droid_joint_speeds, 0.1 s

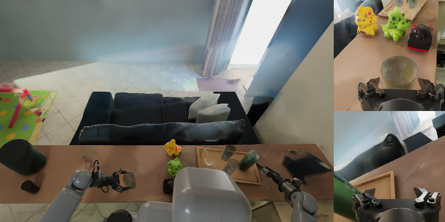R joints 70 -35 -98 91 75 -38 -28, 438 -587 56, 82 21 -52, -2 -91 -41, 89. L joints 150 -30 -104 -125 -43 7 59, 250 280 92, 29 -71 -64, -93 -38 0, 88. Camera -48 57 1104, 66 3 -75, 8 -100 3

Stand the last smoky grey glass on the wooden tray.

[0.00, 0.00, 0.00, 0.00, 0.00, 0.00, 0.00, 0.01, 0.00, 0.05, 0.07, -0.02, 0.02, -0.01, -0.09, 0.05]
